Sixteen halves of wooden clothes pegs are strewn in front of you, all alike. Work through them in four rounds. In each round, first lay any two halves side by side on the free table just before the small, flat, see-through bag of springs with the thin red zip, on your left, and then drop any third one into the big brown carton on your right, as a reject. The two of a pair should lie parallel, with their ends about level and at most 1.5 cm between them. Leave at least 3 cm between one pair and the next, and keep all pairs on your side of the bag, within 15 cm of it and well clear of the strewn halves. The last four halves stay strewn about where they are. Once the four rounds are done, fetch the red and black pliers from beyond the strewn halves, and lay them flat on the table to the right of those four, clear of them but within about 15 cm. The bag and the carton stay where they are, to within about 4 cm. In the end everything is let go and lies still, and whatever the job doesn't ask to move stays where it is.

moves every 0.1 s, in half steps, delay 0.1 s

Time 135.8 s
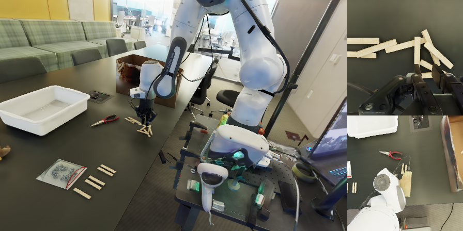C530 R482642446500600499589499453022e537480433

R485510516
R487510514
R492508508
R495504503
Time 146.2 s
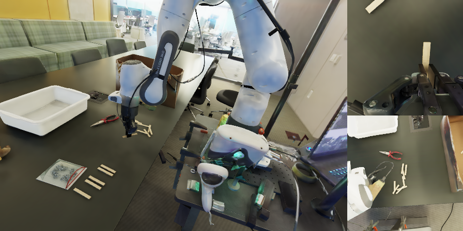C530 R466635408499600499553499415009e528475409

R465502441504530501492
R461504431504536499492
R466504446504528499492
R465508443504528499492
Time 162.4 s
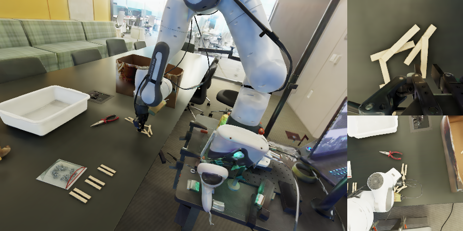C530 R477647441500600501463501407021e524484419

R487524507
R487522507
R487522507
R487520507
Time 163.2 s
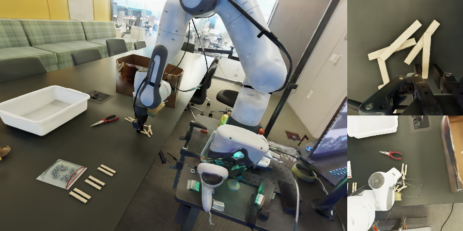C530 R476651442499600501463501407021e522487419

hold
R500500500
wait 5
R502500500500500500480
R502500500500500500480
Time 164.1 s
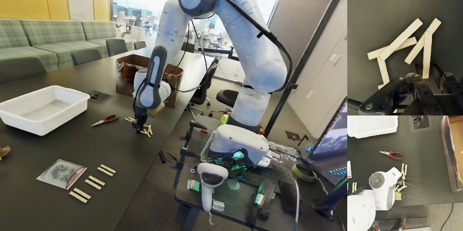C530 R476651442499600501463501407019e522487419

R501500498500500500483
R501500494500500498491
R501492494500500498491
R501484494498500499491
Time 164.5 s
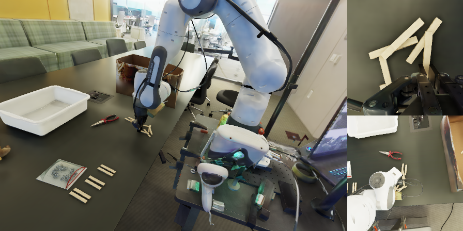C530 R476651443499600502463501407009e522487419

R501470496
R503454497
R503442497
R507434496
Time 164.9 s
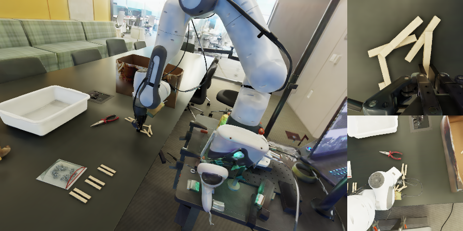C530 R475650443499600502463501407009e522486419

R513436493
R518442491
R520454491
R520464489
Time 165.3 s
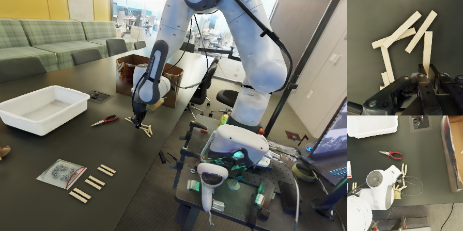C530 R473645444498600502463501407009e525483418

R520472489
R520476491
R518476491
R517476492
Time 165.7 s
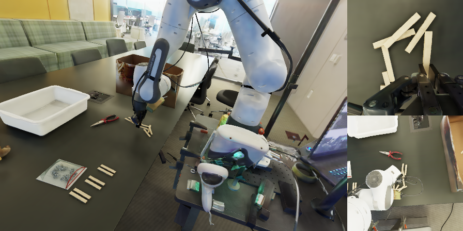C530 R474643443498600502463501407009e526481418

R513476493
R509482494
R505490497
R504498499
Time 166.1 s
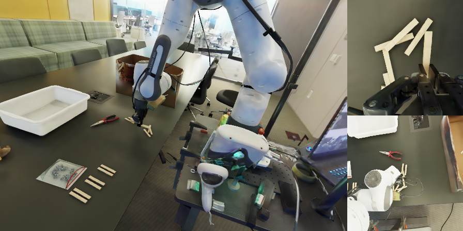C530 R476640442500600501462501407009e527479417

hold
R500506500
R496506501
R496506501
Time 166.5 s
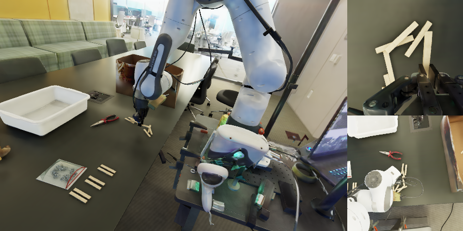C530 R476640442500600501463500407009e528478417

R496504501
R496504501
R497504503
R497504503
R497504503
R497504503
R497504503
R497504503
R497504503
R496504501
R498502500
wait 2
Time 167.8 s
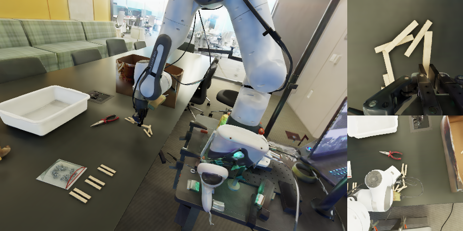C530 R476640442500600500463500407009e528479418

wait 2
R501488512
R505478521
R512454549
R521430569
R530402589
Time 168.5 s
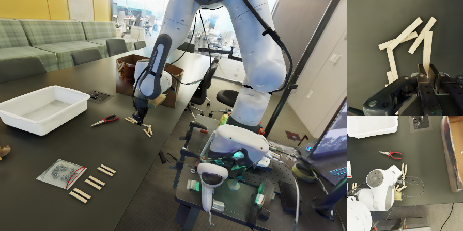C530 R476639446499600501462501407009e529478419

R537382600
R539372602
R540370597
R539372593
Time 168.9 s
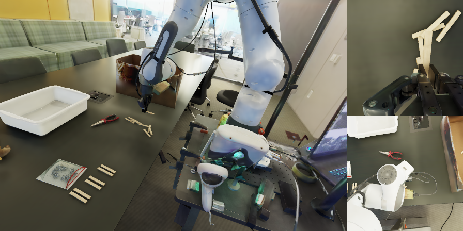C530 R479625463499600502462501407009e539471422

R538376589
R536378588
R536380590
R534380590
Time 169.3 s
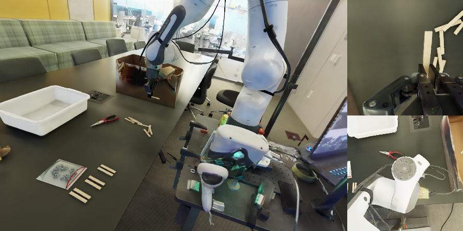C530 R484609479499600502462502407009e549464422

R535382594
R536382596
R536384598
R536394604
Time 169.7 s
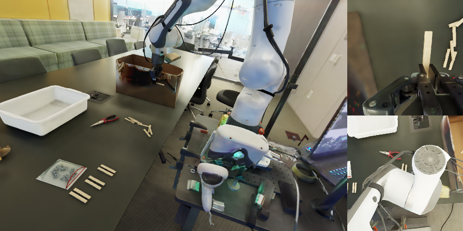C530 R488592494499600502462501407009e556461421

R535404611
R531428608
R525450601
R517472597
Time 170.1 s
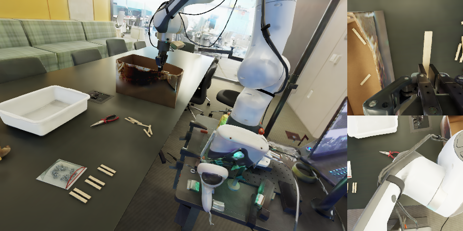C530 R493578511498600502462502407009e559460423

R509490570
R507500572
R509504578
R510504592
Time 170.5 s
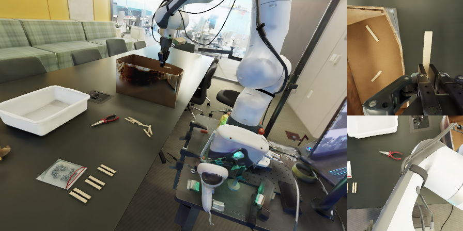C530 R495575522498600502463501407009e557464429

R510502576
R509504580
R508504583
R509504586
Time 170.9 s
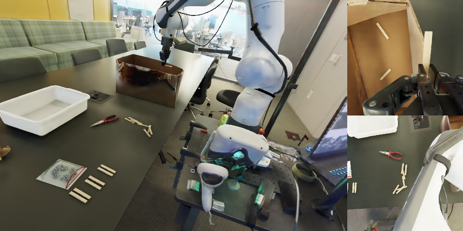C530 R496576534499600502463501407009e555469435

R507504570
R507504564
R506504556
R504502550
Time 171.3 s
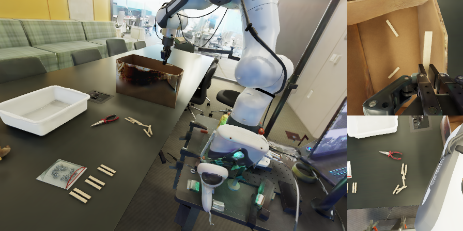C530 R497577544499600502463501407009e553475441

R505500546
R505500538
R506500532
R505500528
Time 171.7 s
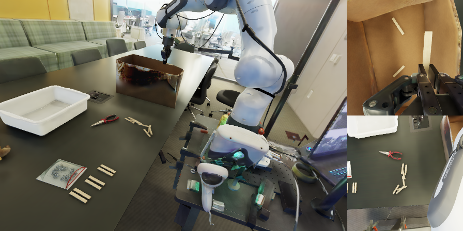C530 R498577549499600502463501407009e552479445

R506498525
R506498525
R508498523
R506498517498500499519
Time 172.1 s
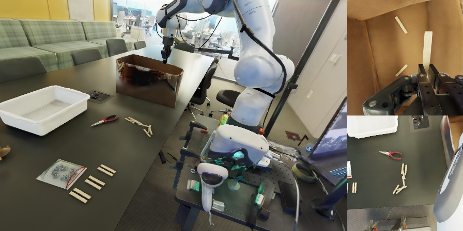C530 R498577553499600502463501407009e552482447

R507498511498500499519
R506498507498500499518
R507498502497502497509
R507496502
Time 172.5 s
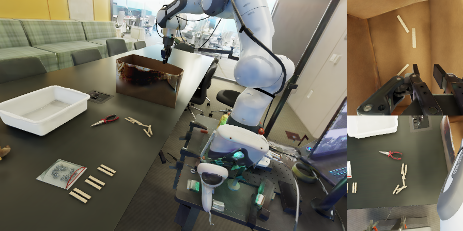C530 R498577554498600502463501407027e552483448

R507498502
R505498503
R503500503
hold
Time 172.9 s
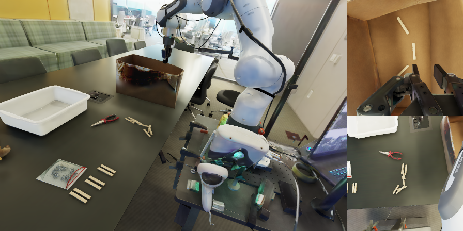C530 R498577554499600501463500407027e552484449

hold
hold
hold
hold
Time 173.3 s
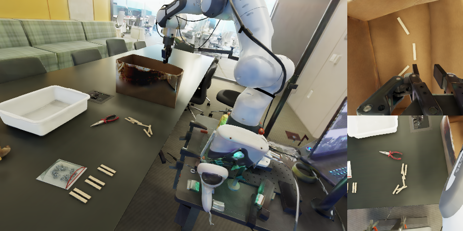C530 R499577555500600500463500407027e551484449

hold
R497498480502502500493
R495498464502502500493
R490498434502504500500
R491494412
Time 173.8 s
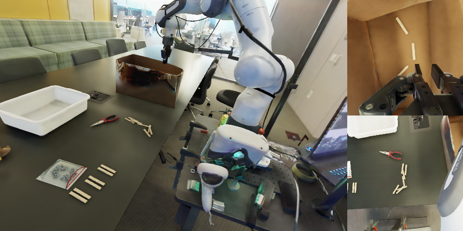C530 R497578553500600500462500408020e551484448

R495490404502506501500
R499488395502506501500
R502490390504508501500
R503492384504508501500
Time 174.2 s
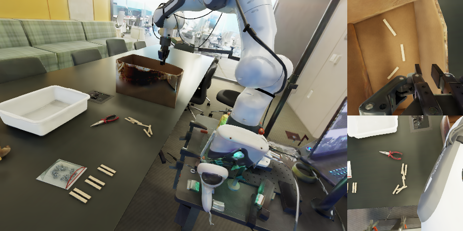C530 R494578542500600499459499409020e551477442

R507494404504506501500
R509500401506506501500
R509506401506508501500
R507512393506510499500
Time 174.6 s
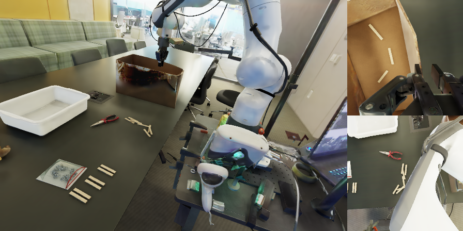C530 R491578530499600498455498411020e552470435

R509508409506508499500
R509516411508508498500
R509524411508508500500
R508532405508510500500
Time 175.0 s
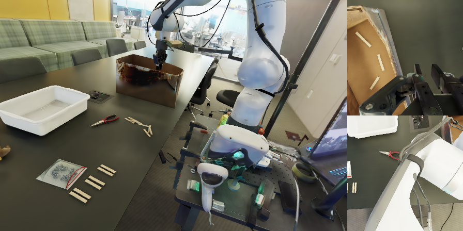C530 R490581518500600498450498414020e553466429

R509526420506508501500
R509532420506508501500
R509536420506508501500
R506544414508510500500
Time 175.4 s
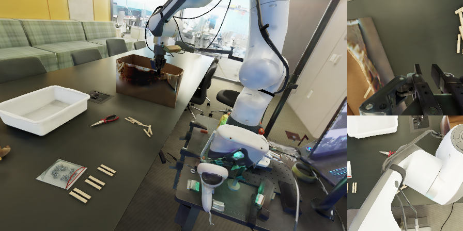C530 R488587507500600498444498417020e553464425

R507536426508508500500
R504538425506508501500
R504540423506510501500
R504544417506512501500
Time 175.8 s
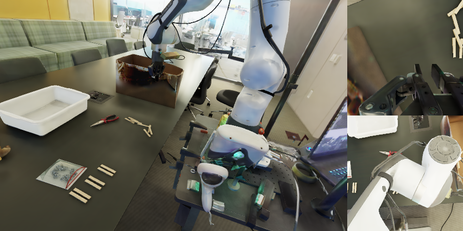C530 R487594497501600498439499421020e552463423

R505536427507508502500
R502538425507508502500
R502540423507508502500
R500546416504510501500
